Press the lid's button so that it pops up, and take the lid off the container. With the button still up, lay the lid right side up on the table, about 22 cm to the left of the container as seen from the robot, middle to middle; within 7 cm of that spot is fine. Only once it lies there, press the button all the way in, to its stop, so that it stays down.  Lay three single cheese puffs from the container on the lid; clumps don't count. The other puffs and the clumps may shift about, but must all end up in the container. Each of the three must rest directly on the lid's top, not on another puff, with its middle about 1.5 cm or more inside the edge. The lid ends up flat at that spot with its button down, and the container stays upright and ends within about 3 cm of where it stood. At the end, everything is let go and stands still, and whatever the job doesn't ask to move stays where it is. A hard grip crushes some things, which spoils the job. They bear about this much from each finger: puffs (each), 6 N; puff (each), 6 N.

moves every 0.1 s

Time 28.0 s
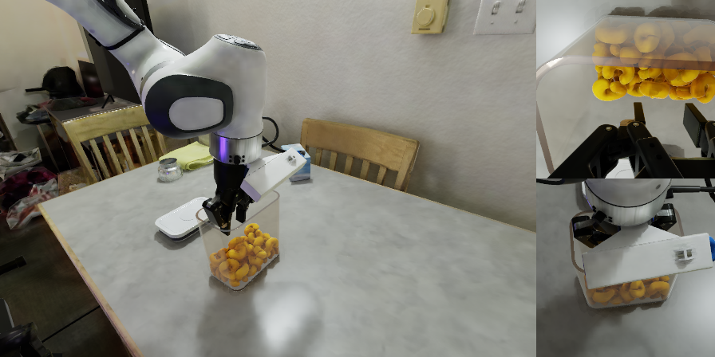C528 R481596369486598512440501420041e418457304

R502522503
R502519503
R502516503
R502513503
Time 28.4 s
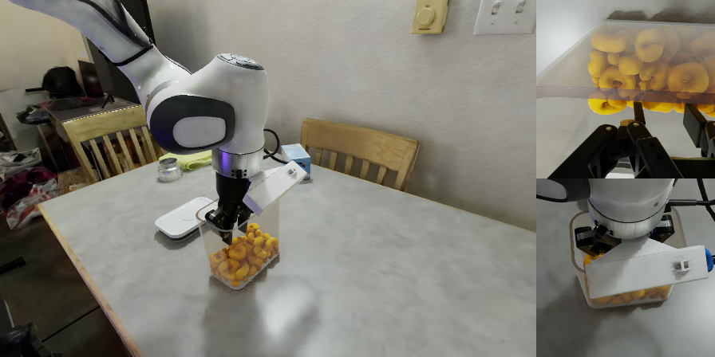C528 R481602369486598512440501420041e420460306

R501512503
R501509503
R501509503
R501509503
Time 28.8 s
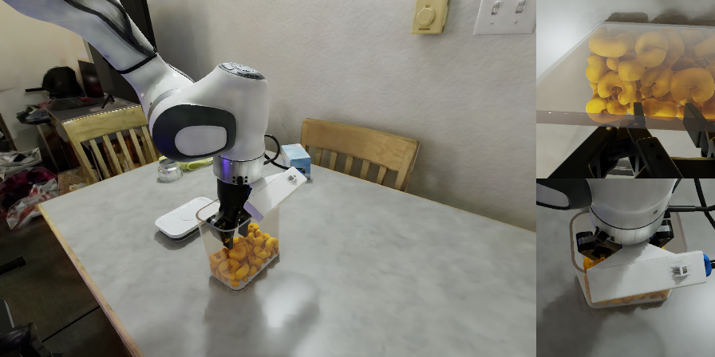C528 R481604370486598512440501420041e422461307

R501509502
R501507502
R501504502
R501502502
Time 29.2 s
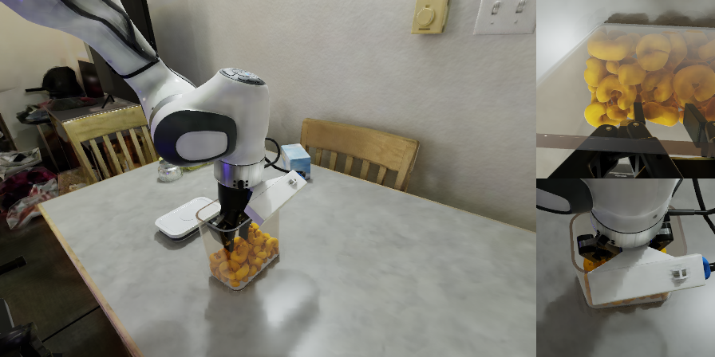C528 R481606370486598512440501420041e423462308

R501501502
R500501501
R500501501
hold
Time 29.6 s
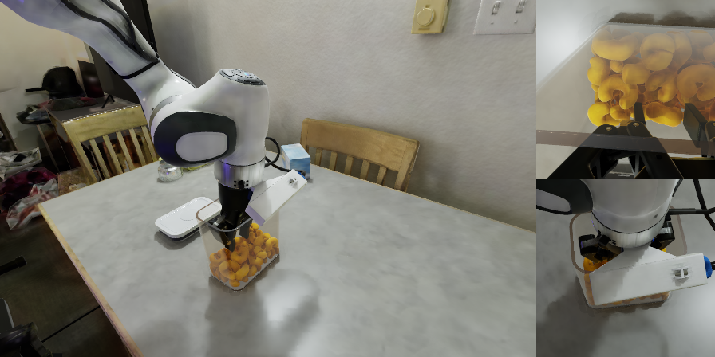C528 R481606370486598513441503419041e423463307

hold
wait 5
R499501499500500500491
R499501499500500500491
R498501498500500500494
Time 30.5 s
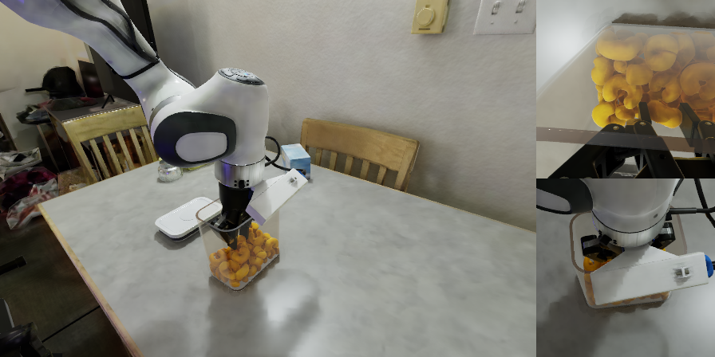C528 R482606371487598514441504419032e423463307

R497501498
R497501498
R497501498
R497501498
R497501498
R497501498
R497501498
R497496498
R497490498
R497484498
R498477499
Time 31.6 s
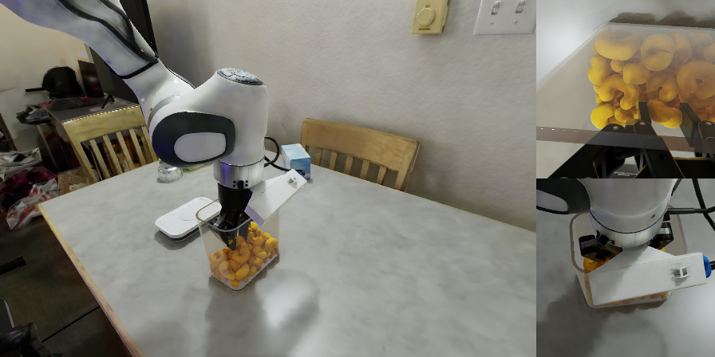C528 R481606370487598514441503419032e423462307

R499478499
R500479500
R501481500
R501484500
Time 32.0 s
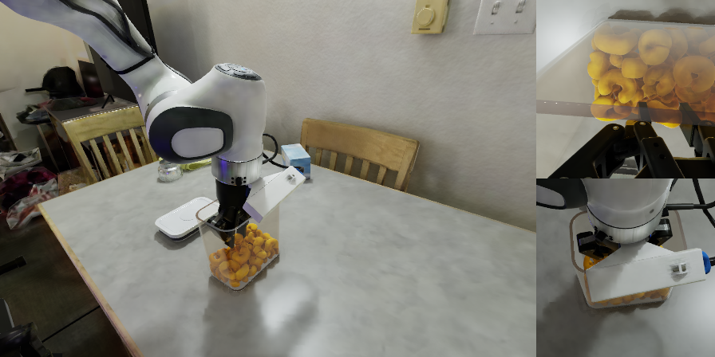C528 R481604370487598514441503419032e422461306

R502485500
R502487500
R502490499
R502495499
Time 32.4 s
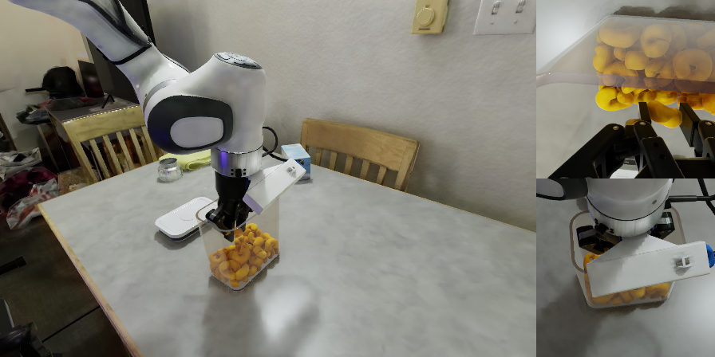C528 R481600371486598514442504419032e420459305

R501500498
R501502498
R501503498
R501502499
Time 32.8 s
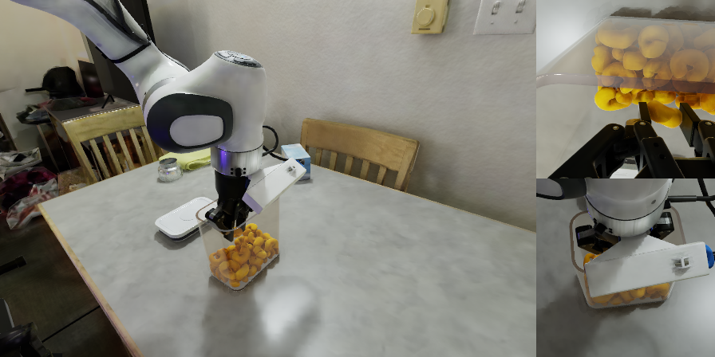C528 R481600370486598514441503419032e420459305

R501502500
R501502501
R501502501
R501502501
